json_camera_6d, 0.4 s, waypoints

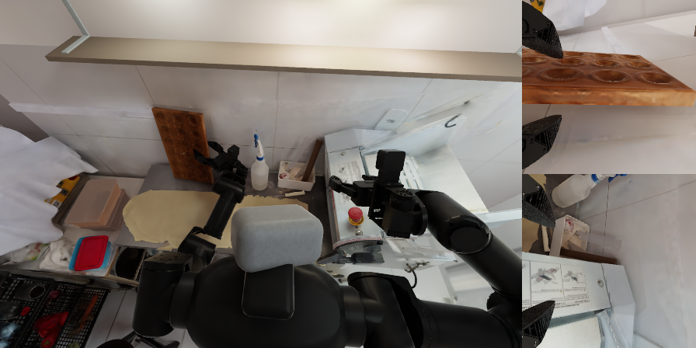R 282 6 669, -3 -32 95, 100 -2 2, 92. L -289 -134 964, -79 -58 22, 57 -54 62, 74. Camera 942, 0 -57 -82
{"right": {"position": [0.282, 0.006, 0.669], "rotation": [-0.014, -0.946, -0.323, 0.999, -0.023, 0.024], "gripper": 0.092}, "left": {"position": [-0.289, -0.134, 0.964], "rotation": [0.242, -0.614, -0.752, 0.566, -0.540, 0.623], "gripper": 0.074}}

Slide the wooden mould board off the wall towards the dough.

{"right": {"position": [0.282, 0.006, 0.669], "rotation": [-0.014, -0.946, -0.323, 0.999, -0.023, 0.024], "gripper": 0.092}, "left": {"position": [-0.287, -0.134, 0.964], "rotation": [0.244, -0.611, -0.753, 0.567, -0.540, 0.622], "gripper": 0.069}}
